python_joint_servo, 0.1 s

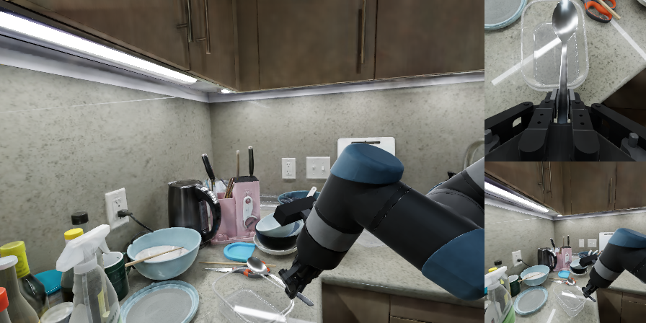R joints -176 -90 137 -164 -93 5, 461 154 131, 45 -1 -89, -3 -100 0, 12. Camera 181 471 441, 80 -58 -15, -59 -81 -4
arm.servo_j([-3.075, -1.568, 2.386, -2.859, -1.615, 0.083])
arm.gripper.move(0.012)

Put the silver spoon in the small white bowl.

arm.servo_j([-3.075, -1.573, 2.388, -2.870, -1.613, 0.083])
arm.gripper.move(0.000)
